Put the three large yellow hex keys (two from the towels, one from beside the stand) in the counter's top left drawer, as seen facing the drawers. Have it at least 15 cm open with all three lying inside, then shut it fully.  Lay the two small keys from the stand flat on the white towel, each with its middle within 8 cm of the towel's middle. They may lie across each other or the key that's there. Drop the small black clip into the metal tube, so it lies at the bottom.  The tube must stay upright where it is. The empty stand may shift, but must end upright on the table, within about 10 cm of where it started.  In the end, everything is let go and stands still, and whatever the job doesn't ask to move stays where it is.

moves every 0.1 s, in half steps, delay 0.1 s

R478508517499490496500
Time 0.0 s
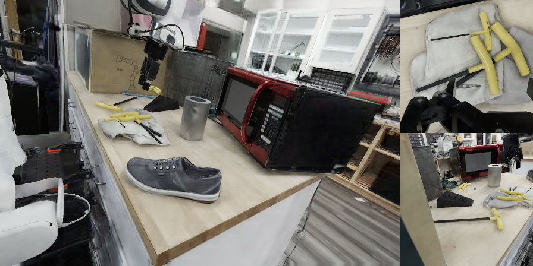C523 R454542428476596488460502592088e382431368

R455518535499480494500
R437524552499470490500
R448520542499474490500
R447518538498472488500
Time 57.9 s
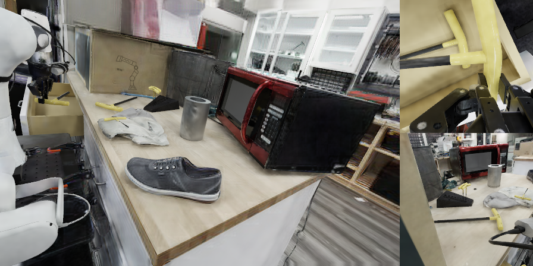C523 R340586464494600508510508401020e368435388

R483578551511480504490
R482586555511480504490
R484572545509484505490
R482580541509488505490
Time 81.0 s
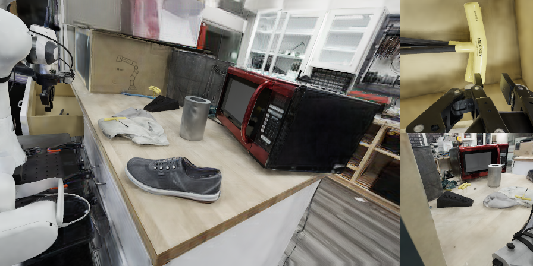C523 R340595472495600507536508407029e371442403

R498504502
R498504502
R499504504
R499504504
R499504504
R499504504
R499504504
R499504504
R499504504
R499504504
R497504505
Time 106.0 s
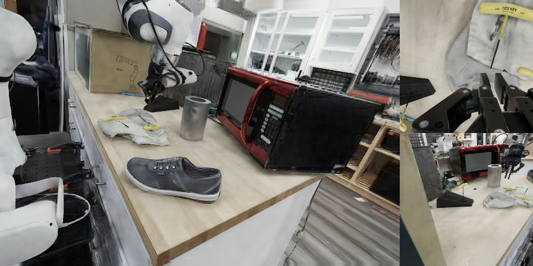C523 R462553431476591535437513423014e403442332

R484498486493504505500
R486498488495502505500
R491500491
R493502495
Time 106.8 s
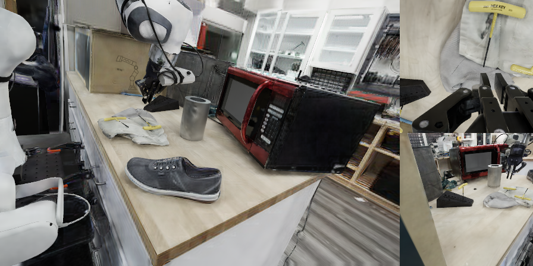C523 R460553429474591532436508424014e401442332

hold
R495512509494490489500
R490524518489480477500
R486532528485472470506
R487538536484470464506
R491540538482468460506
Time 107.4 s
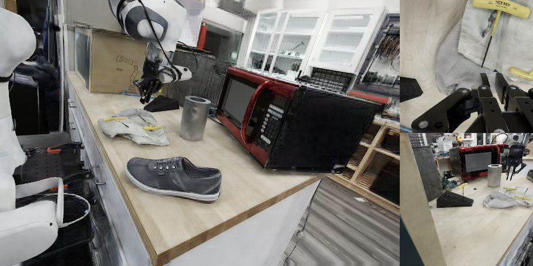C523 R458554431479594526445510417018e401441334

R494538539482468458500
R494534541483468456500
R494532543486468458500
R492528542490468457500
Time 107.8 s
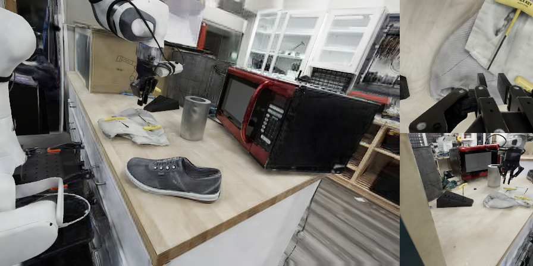C523 R455558437494599516463512408021e398437341

R494524539490468457500
R494518539493468456500
R492514542494468458500
R490510544496468458500
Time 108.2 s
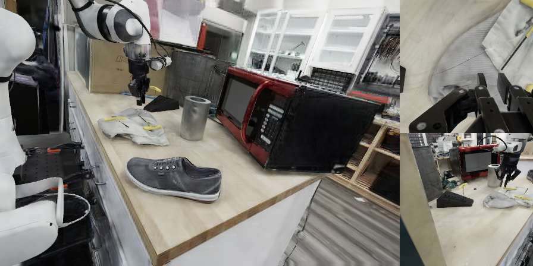C523 R452559443514598511483513402021e395435349

R489506546498468460500
R487504548500468460500
R485502551500468462500
R484502553503468463500
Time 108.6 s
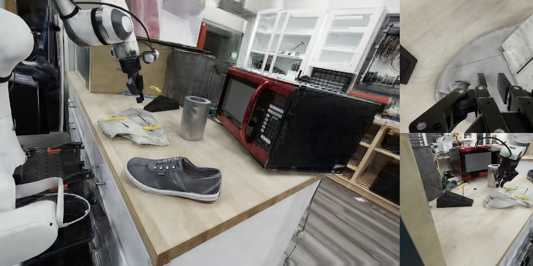C523 R450558450534593513503513401021e391433353

R482502555503466463500
R482504557505466465500
R481508560505466465500
R483510565505466467500
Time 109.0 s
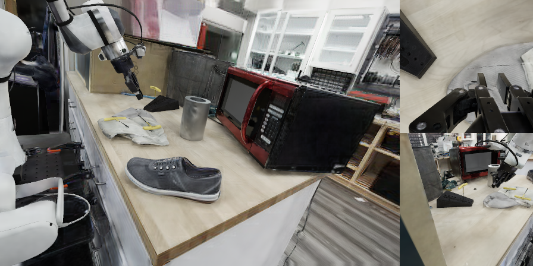C523 R448556457551583521523511403021e388432358

R486510571505466467500
R489514576507466467500
R492518580507468467500
R494524584507468469500
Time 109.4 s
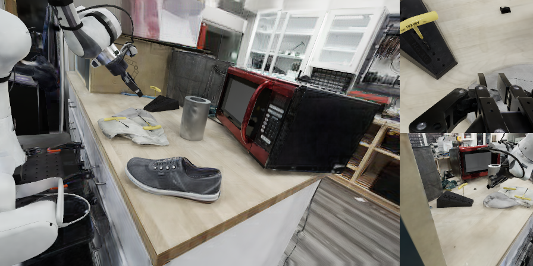C523 R446555465562571535542508410021e386432364

R497526589509468466500
R499530591511470468500
R499534585510472474500
R499536575509476478500
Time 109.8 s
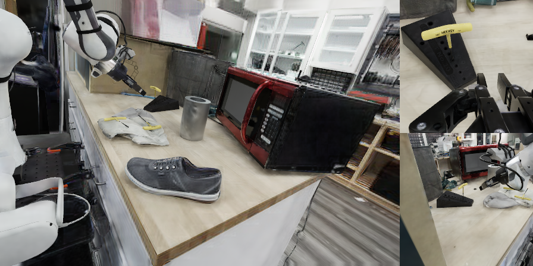C523 R447555476566556550557505418021e386432374

R498532553504486487500
R498530543502488490500
R497528537503490491500
R499526535503490491500
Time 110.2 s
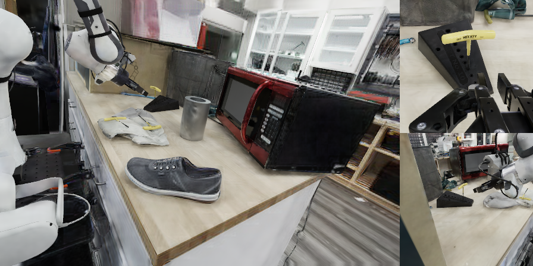C523 R447557483566548558565503424021e385434383

R498528531503490491500
R496528529503490491500
R496528527501492494500
R496528527501492494500
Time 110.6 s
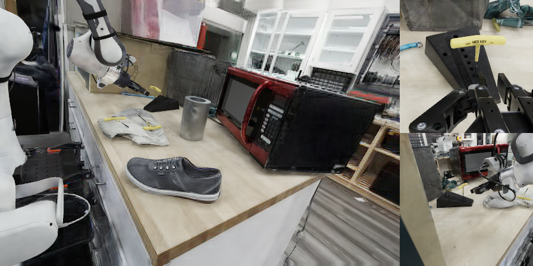C523 R448557487565542563569502427021e385435387

R498526525501494494500
R496526517499496496500
R496526511
R495524507
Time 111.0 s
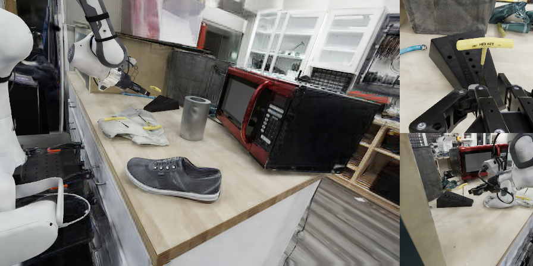C523 R448558490565539565571502429021e384436390

R495522505
R495520505
R497518505
R500514502
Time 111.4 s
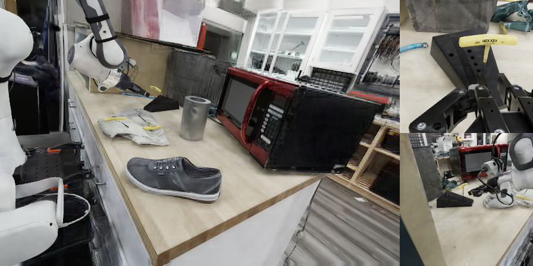C523 R447560490564540566571501430021e384437391

R502508502
R504502499
R504498497
R503496495
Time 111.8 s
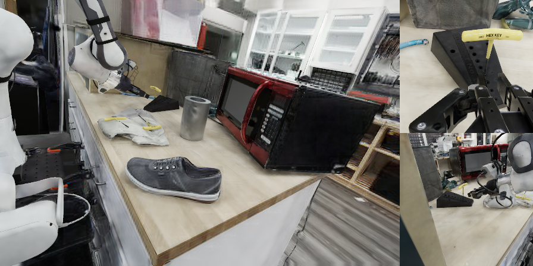C523 R447561491564540566571500430021e384437394

R501496496
R499496496
R498498498
R496498499
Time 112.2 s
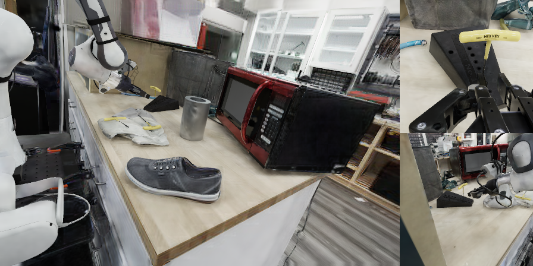C523 R447561491564540565571500430021e384437394

R498498498
R498498498
R498498498
R498498498
R498498498
R497498496
hold
hold
R499500496
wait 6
R519510517
R533518529
R542526540
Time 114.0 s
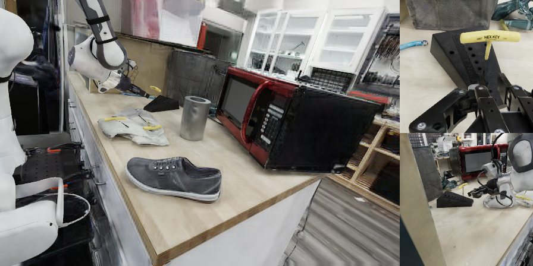C523 R447561491564540565571501430021e384437394

R547534546
R541536542
R534536539
R530534536
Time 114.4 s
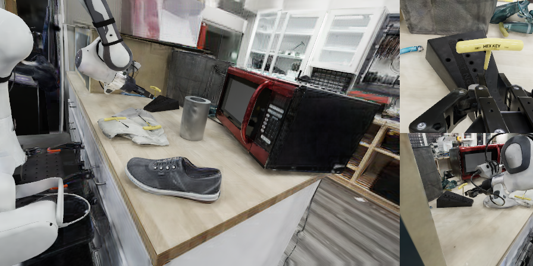C523 R452562495566539565570501429021e384439398

R525530533
R523528531
R523528529
R521528529
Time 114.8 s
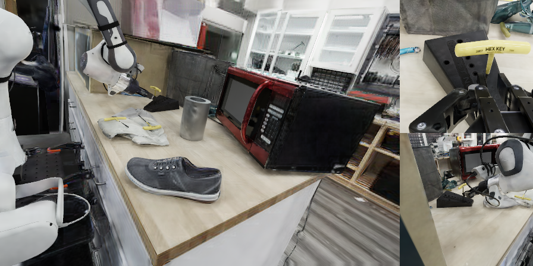C523 R455564497566539565570501429021e385442402

R520528527
R516526524
R511522521
R507520517
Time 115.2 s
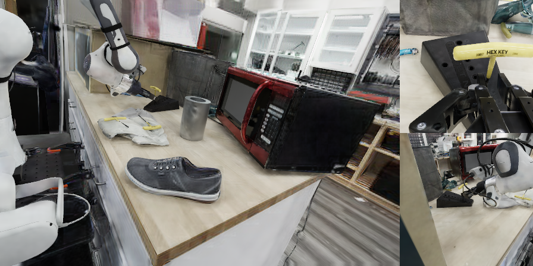C523 R457565499566539564570500428021e385443405

R504518516
R504518516
R504518516
R504516514
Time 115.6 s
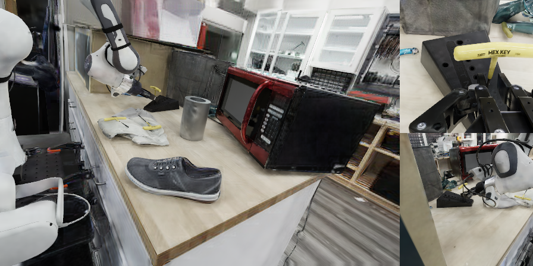C523 R457566500565539565570500429021e385444406

R503514510
R501508506
hold
hold
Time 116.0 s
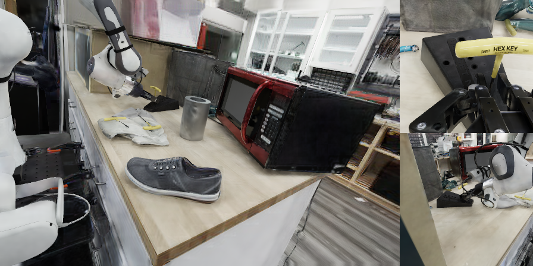C523 R458568501564540565571501430021e386445408

R500496498
R500496498
R499496496
R499496496
R499496496
R499496496
R497496496
R498496498
R498496498
R498496498
R497496496
R497498496
R497498496
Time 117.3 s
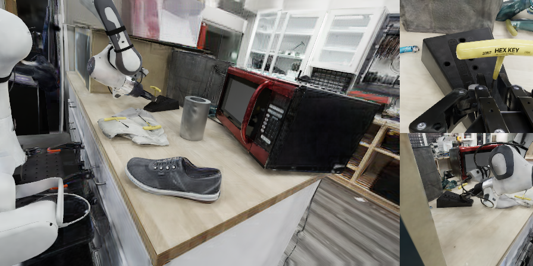C523 R458567502564540565571501430021e386445408

hold
hold
hold
hold
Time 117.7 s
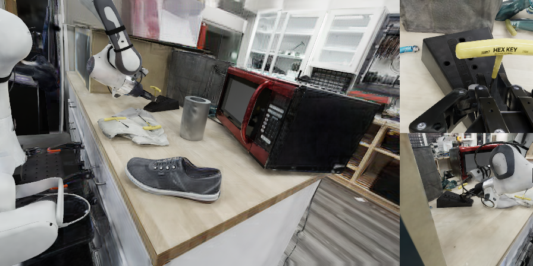C523 R458567501564540565571501430021e386445407

hold
R500500500500500500478
R500500500500500500478
R500500500500500500481
R500500500500500500490
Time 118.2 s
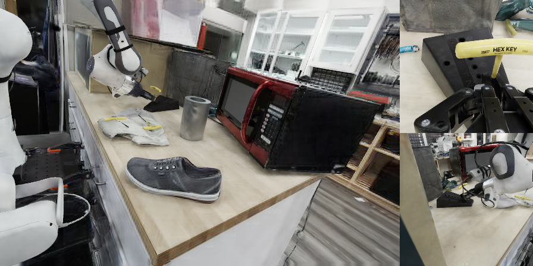C523 R458567501564540565571501430006e386445407

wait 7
R499486494
R497472490
R494452487
R496434484
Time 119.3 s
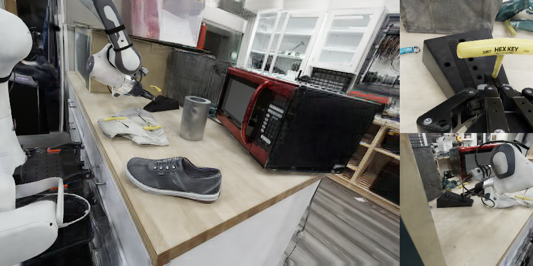C523 R457566501564540565571502430003e386444406

R497422482
R497418482
R490430475496508511497
R481444468496518525497
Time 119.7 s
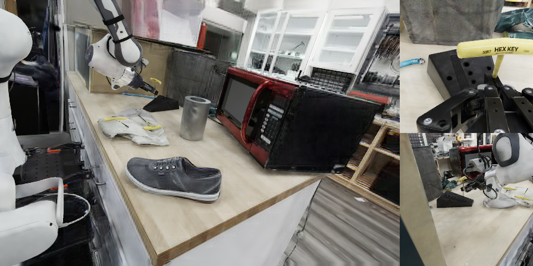C523 R457556500563541566571502430003e386439397

R478456461495524535497
R479462455496526539497
R487474439496526541497
R493482424496526541497
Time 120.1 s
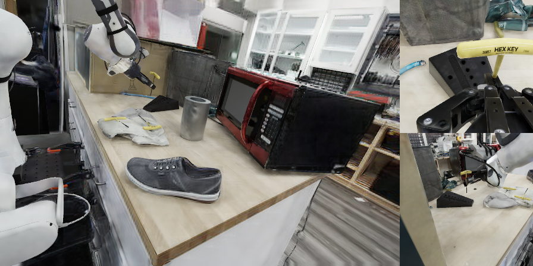C523 R454550495562553558562513422003e386436387

R499490411496526541497
R504494402496528543497
R503494398496528543497
R503494398496526543497
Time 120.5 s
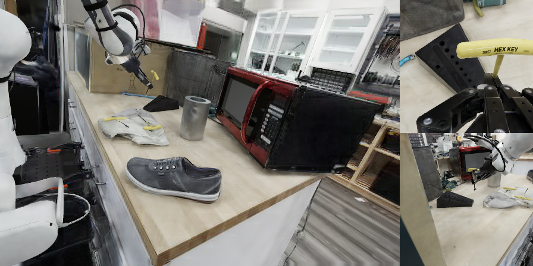C523 R453548483556567549546524414003e388433377

R502494403496524541497
R499494413497520537497
R497496424497516531497
R496500446499510520497
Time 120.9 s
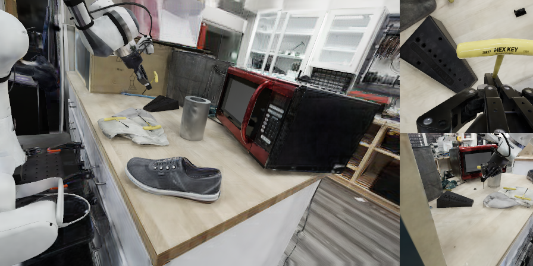C523 R454547471546579541528530409003e388432365

R497502454496508517497
R500506460496508515497
R502506461494510513497
R503506463494508513497
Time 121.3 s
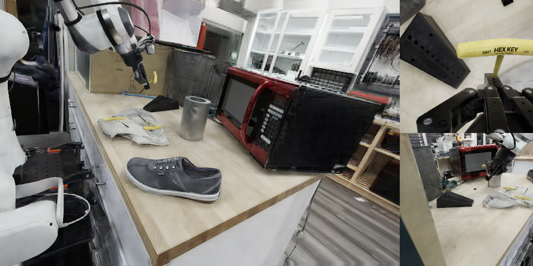C523 R453547465541582540522534408003e388432357

R501506467494508511497
R502506469494508511497e503504467
R502506469494508511497
R502506471494506511497
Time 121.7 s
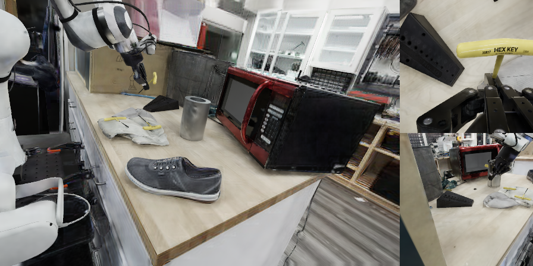C523 R453547461538584538516535408003e388433352

R503506477493504509497
R502506484495502505497
R501506490494502503497
R503508491494500503497
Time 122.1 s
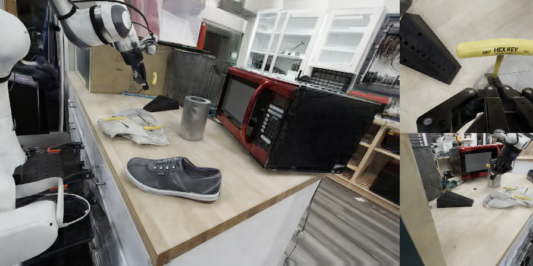C523 R453546459536585538514535407003e388433349

R505508491494502503497
R505508491494502503497
R505506493
R504504497
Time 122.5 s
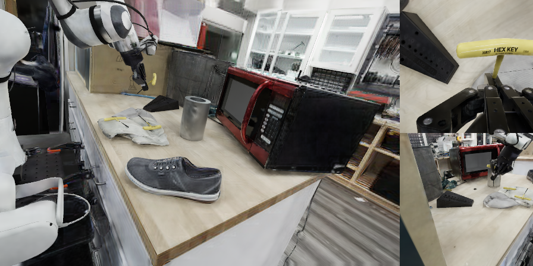C523 R453547458535586537513534407003e389433349

R504500499
R504498501
R504498501
R505498503
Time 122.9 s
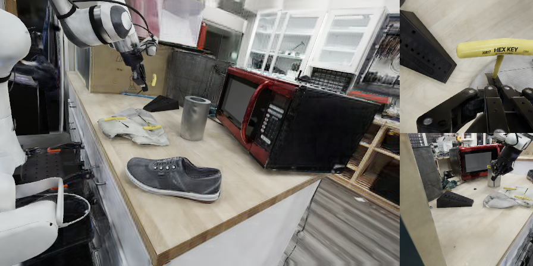C523 R453548458535587536513533407003e389433348

R504498501
hold
hold
hold
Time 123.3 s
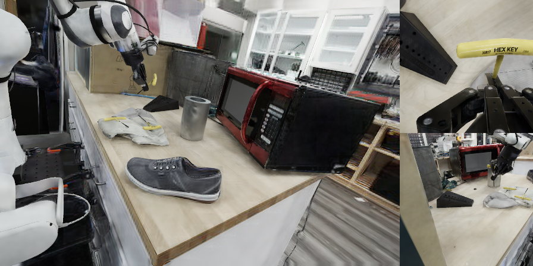C523 R453547458535587536513533407003e389434348

hold
R503508481498508512497
R508514460496516527497
R510518446498522539497
R509514438499524545497
R505514437501526546497
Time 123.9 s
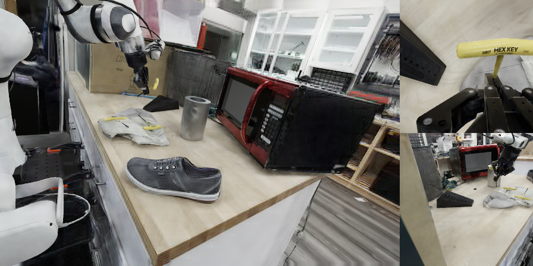C523 R455551452526592530499531405003e392435345

R501512437501526546497
R499514437501526546497
R499514437501526546497
R499516437501528546497
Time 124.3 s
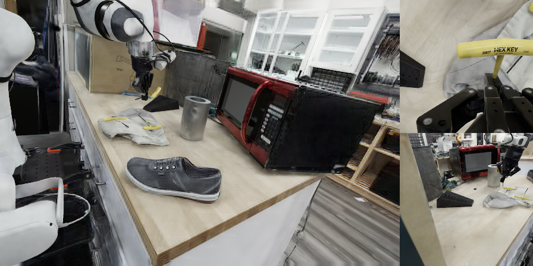C523 R456554441507596526478527406003e397438336

R500518435501528546497
R500520433501528544497
R500522431501528544497
R497526428501530544497
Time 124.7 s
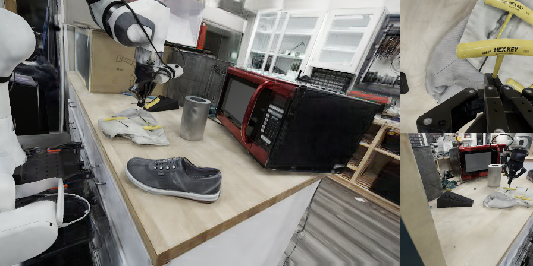C523 R455559430486596525459518410003e400442330

R495530426501530544497
R491534425500528542497
R488536423498528541497
R493526442498522531497
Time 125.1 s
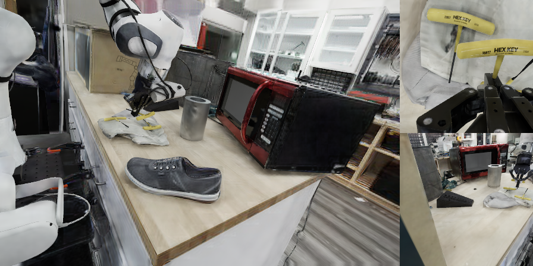C523 R452565418467590528444505418003e402445325

R501522467498514516497
R508522489499508506497
R512518498
R514514500
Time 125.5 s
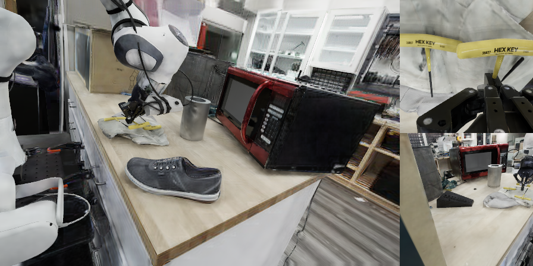C523 R450569412459586531438498421003e404447323

R518508499499502496514
R520506497499504494511
R519504495499504494511
R519504495499504494500
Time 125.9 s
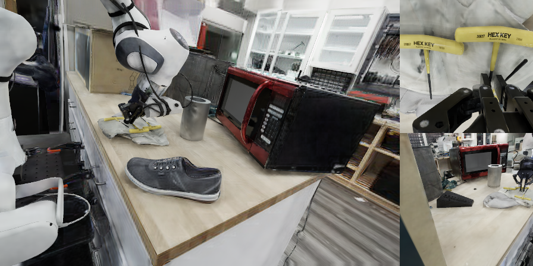C523 R449570413458585530439497421014e406448324

R519504495499504494500
R519504495499504494500
R518504495499504494500
R516504496
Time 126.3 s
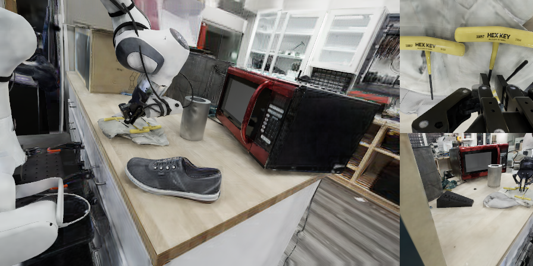C523 R450570413458586531438498422015e406448324

R509504495
R507504493
R503504493
R507460495496498486505
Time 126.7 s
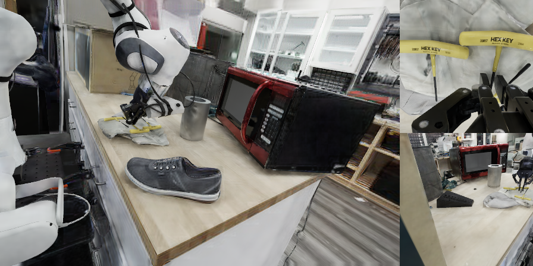C523 R452571413460586532437499422015e405447324

R512416498492494473505
R521406503483506468520
R519418505475522469516
R514440524470532476521
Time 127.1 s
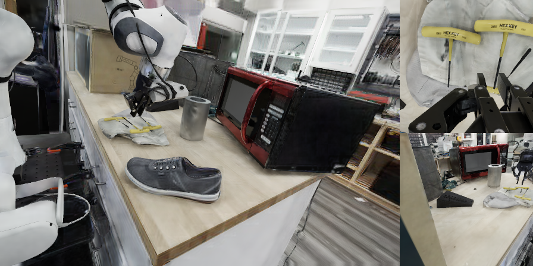C523 R456560414472591530437505423027e398444324

R515452544469538480512
R511468545476532485506
R513472557478528487500
R518472564478526489500
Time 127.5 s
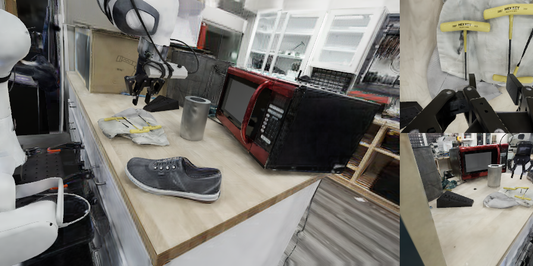C523 R457553421484596522427503432043e392440330

R522464578478528489500
R519468570482522490500
R526476577485522492500
R532484580485522494500
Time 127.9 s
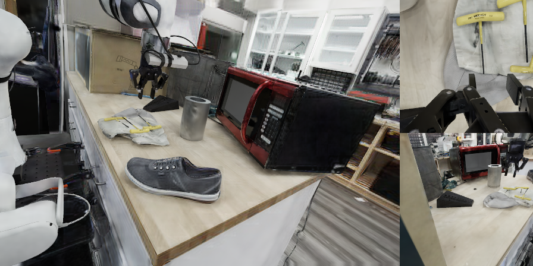C523 R460549430491599514421502439043e392436340

R541488587485524494500
R537490573487520494500
R547504570487518494500
R558514566489516496500
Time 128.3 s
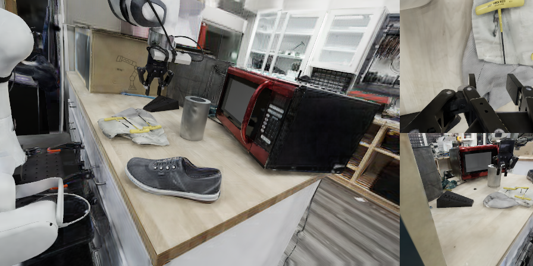C523 R464548441495599509417501445043e393433355

R569522569491516497500
R561518556491510495500
R567524555491508495500
R567528559491506495500
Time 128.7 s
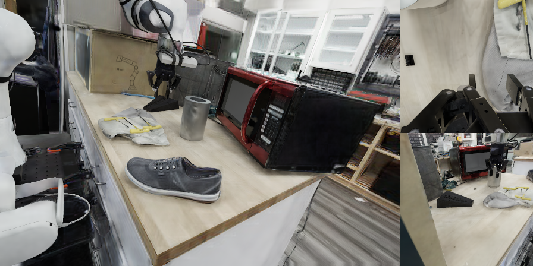C523 R472551449496600506413500451043e392434375

R574532562493506497500
R562528549491504497500
R560532550492504499500
R557532554492506503500
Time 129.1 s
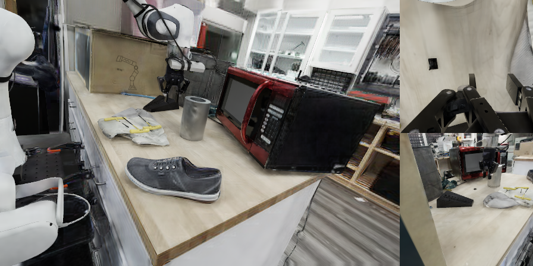C523 R482556456501600504412502453043e391439395

R559532560495506505500
R550526553495504507500
R544524550495504507500
R535518547497504509500e541546544
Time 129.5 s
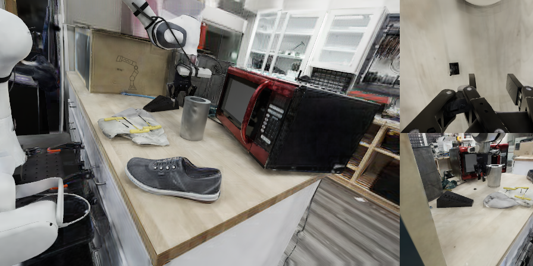C523 R491561462503600501411503455043e394447408

R529512544499504508500e539538533
R524508541501506508500
R517502536501506508500
R511498533501506508500
